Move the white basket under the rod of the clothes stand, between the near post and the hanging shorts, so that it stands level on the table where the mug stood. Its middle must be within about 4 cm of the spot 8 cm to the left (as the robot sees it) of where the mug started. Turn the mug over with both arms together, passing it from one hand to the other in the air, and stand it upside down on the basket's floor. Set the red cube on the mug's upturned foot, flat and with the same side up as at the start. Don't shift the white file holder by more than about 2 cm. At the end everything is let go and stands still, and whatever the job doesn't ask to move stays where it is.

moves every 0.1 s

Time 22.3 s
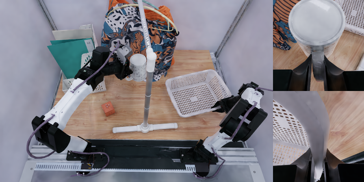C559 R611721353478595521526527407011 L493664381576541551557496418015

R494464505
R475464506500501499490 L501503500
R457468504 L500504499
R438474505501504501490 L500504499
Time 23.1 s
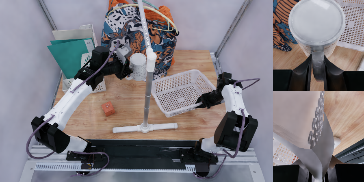C559 R584712354480597514530520407009 L493663381576540552557497418015

R442489514505511502492 L500502500
R444490514506511502492
R444491514506511502492
R443491514506511502492
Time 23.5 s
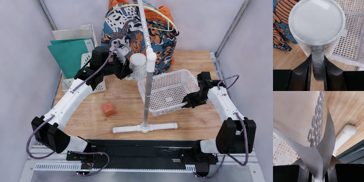C559 R563712354482597514527519406009 L493664381576540551557497418015

R442491514506511502492
R441492514506511502492
R440493514506511502492
R441494516505510503492
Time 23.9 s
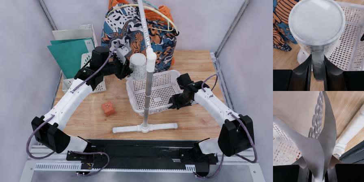C559 R544713353483597515524519405009 L493664381576540551557497418015

R442493518505510503492
R450494520506510503492
R456495519506509503492
R468502517506508504492
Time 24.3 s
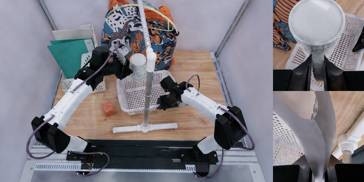C559 R529716354485597516520519404009 L493664381576541551557496418015

R476507516506506504492
R484510515505505503492
R488514512504503503492
R491514509503502502492
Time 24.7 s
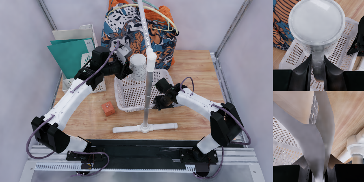C559 R525720357484596521516523404009 L493664381576541551557496418015

R494513506502501502492
R497509502
R499507500
R500505498
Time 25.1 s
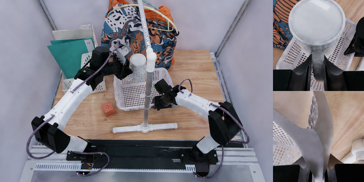C559 R524722359483595524516527405009 L493664381576541551557496418015

R500504497
R500504497
R500504496
R501503496
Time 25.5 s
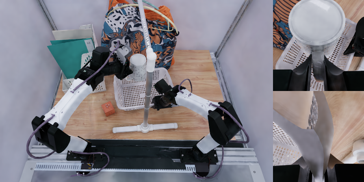C559 R523722359483595525515527405009 L493664381576541551557496418015

R501503496
R501503496
R501503496
R500502497
R501502496
R501502496
R498501497
R496501498
R492501499498498500492
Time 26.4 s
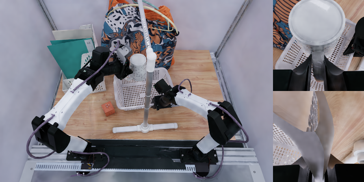C559 R523722359483595525515527405009 L493664381576541551557496418015

R488500500498498500492
R489499499498497500492
R492499497498497500492
R496499495498497499532
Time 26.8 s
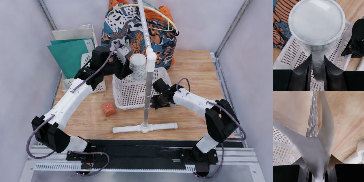C559 R521723361482595525515527405009 L493664381576541551557496418015

R497499494498497499532
R497498496499497499528
R495490505504498501500
R495488509506499502500
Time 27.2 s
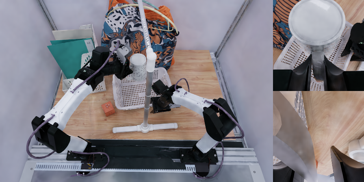C559 R522726356484597517517519403040 L493664381576541551557496418015

R495488509506499502500
R495488509506499502500
R498482508506500502500 L501507499
R501477505505500502500 L502514499
R507465501504500501500 L504530499
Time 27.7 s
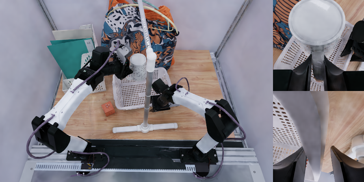C559 R520721358481596520517523404040 L493665381576540551557496418015

R514458495 L505546499
R524450490 L505561497
R532447487 L505563496
R547456485498501497500 L504556499504498498490
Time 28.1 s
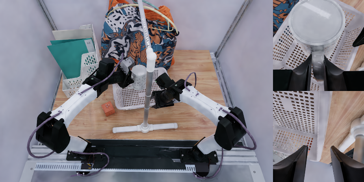C559 R523704356479595525518529406040 L494686379575547548557493418015

R560468485496501496500 L504549502506498497490
R564483484495500496500 L504542504507498496490
R559490484494499496500 L504543506507498495490
R544494485495497498500 L503545505505498496490
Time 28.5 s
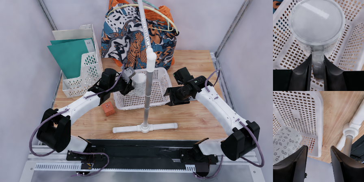C559 R541695355482595526514528405040 L495701379575544549557496418015

R533498486495496498500 L502547504503498497490
R519500489496496499500 L501542502503498497490
R510502492497497500500 L501535502503498497490
R505503495497498500500 L501528502504498497490
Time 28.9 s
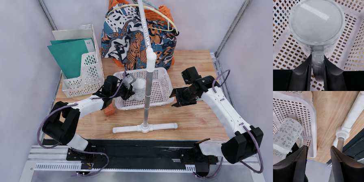C559 R547694352483596523518526405040 L495715379575544550557496418015

R503503497 L500523501503499497490
R504503498 L500519500503499497490
R504502499 L499517498502499498490
R503502499 L498513496
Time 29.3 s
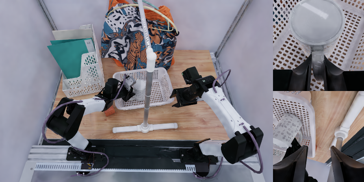C559 R548695352482596522518525405040 L495719381575542551557497418015

R502502499 L498510496
R500502499 L497508495500499499528
L497508495499499499528
L496510494498499500526
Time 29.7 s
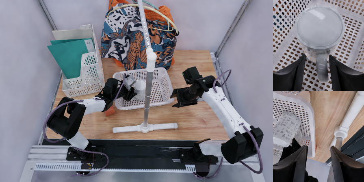C559 R548695352482596522518525405040 L497716383577536553557500418041

L494518489494499502500
L493523487492499503500
L493523487492499503500
L494519490493499503500
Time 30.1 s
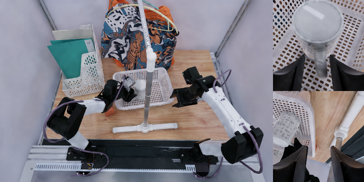C559 R548695352482596522518525405040 L496719381577537552557499418042

L491507491495499502500
L488497490496499502500
L478484483497499502500
L471471477
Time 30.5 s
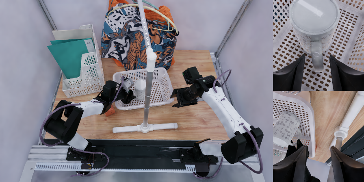C559 R548695352482596522518525405040 L493716377576539552557497418042

L460466474498501502505
L453470471496503505505
L451485470492506509518
L453497468489509512515
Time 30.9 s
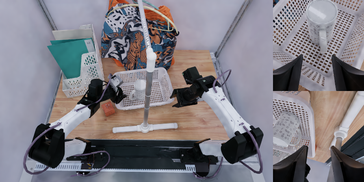C559 R548695352482596521518525405040 L481703372575536555559499419050

L457501470488511512524
L459498471489513512514
L458505469490514511519
L458513467491515510510
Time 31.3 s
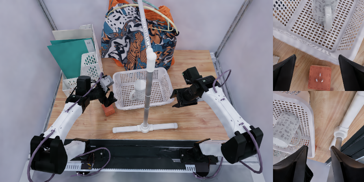C559 R548695351482596521518524405040 L466702368573549548556499417076

L463528467491514508508
L470537468492514506500
L481535474494513504500
L487534478495511502500
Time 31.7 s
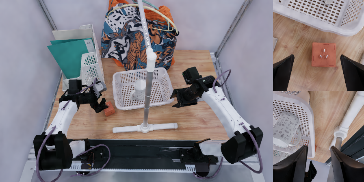C559 R548695351482596521518524405040 L453712361571558539549498413083

L495523481496509500500
L500512486497507499500
L503505489498505498500
L504503490497504497500
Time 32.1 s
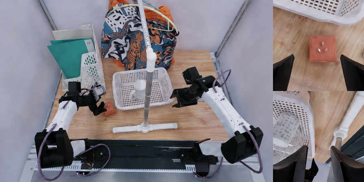C559 R548695351482596521518524405040 L452715359571560536546500411083

L504503490496503497500
L504502490496503497500
L503503492496502497500
L502502494497501498500
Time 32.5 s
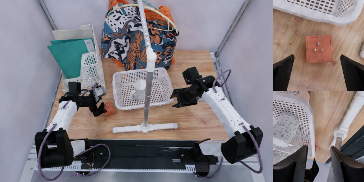C559 R548695351482596521518524405040 L453715358573559534544498410083

L501502497
L500501498
hold
hold
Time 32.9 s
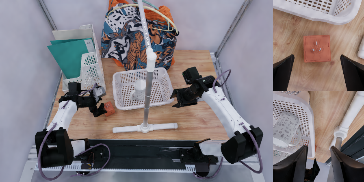C559 R548695351482596521518524405040 L453716357574559533543495410083

hold
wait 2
L501507502
L502513502
L504524504500498501500
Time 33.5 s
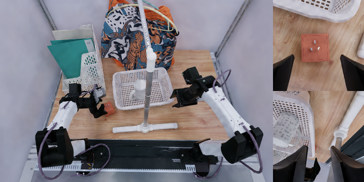C559 R548695351482596521518524405040 L453719356574559531543493410083

L506530508502498501500
L507530511503497502500
L506529514505496503500
L504522517506496504500
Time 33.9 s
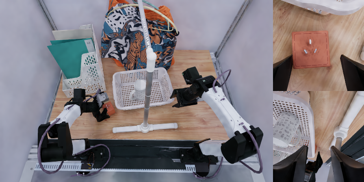C559 R548695351482596521518524405040 L455728354574560530544491411083

L502519517506495504500
L501513518505496503500
L500510516505496503500
L499504515505497503460
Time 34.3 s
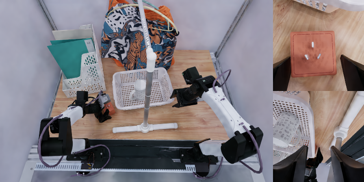C559 R548695351482596521518524405040 L456734356573560532545492411083

L499501513505497503460
L499499511504498503460
L500499508503498502460
L499499508503498502460
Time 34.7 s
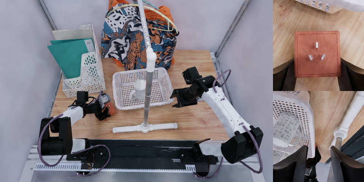C559 R548695351482596521518524405040 L456735357573560534546493412061

L500499508503498502460
L497493506503498502490
L495486503
L490473499
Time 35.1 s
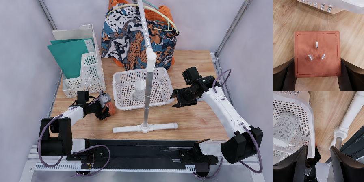C559 R548695351482596521518524405040 L456735357571561535548495412061

L487460496
L485444498
L487434498
L496428495500501499490
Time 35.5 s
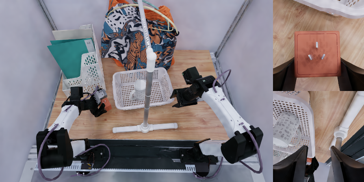C559 R548695352482596521518524405040 L451723358568562539551498414061

L504427491498500498490
L514431493497499497490
L521437496497497497490
L533453503496495497490
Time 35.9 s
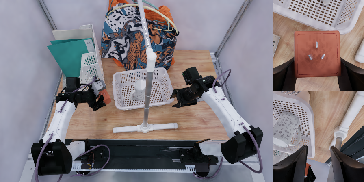C559 R548695352482596521518524405040 L455702359569561540551499414061

L539464511496493498490
L547475522498491499490
L551478535501489499490
L553479545504487499490
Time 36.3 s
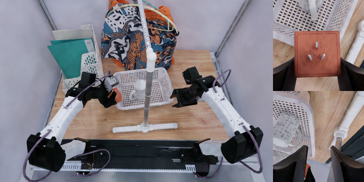C559 R548695352482596521518524405040 L468699360568565535550493414061

L554476550507486498490
L549472550509486497490
L545470547511487496490
L535469541511489495490
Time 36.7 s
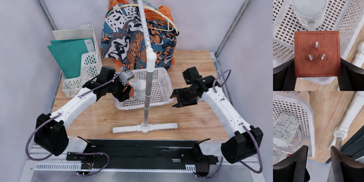C559 R548695352482596521518524405040 L486701369563568538557493418061

L528470535510491495490
L517470528510493495490
L510471522509495495490
L506472518509496496490
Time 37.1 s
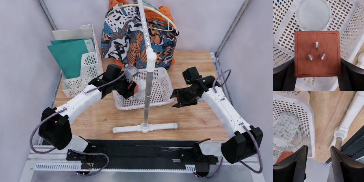C559 R548695352482596521518524405040 L490700373561567542561493421061

L505472516509497496490
L506472515509498496490
L506474514509499496490
L506476512508499496490
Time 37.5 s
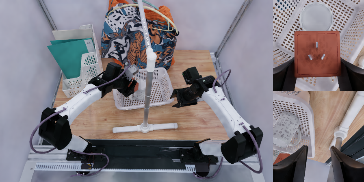C559 R548695352482596521518524405040 L491697376561565545563496422061

L504483509506499497490
L502491504503500498490
L500496501
hold
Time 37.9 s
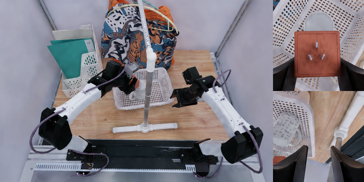C559 R548695352482596521518524405040 L492694378562562548563497422061

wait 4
L500499498
L501499498
L501499498
L500499498
hold
L505501503
L510503507
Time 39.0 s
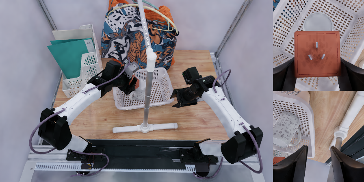C559 R548695352482596521518524405040 L492693378563561548562497422061

L519507515
L527511522
L531517526
L530520526499498502490
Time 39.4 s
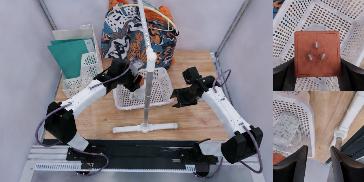C559 R548695352482596521518524405040 L499694382564561546560497420061

L521520522499497502490
L515519518500496501490
L507521513500496501490
L504523510500496501490
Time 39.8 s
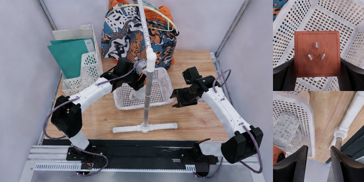C559 R548695352482596521518524405040 L504697386564561547561497421061

L501525507500497502490
L500530504499497503490
L498531501497497504490
L498530500496498504490
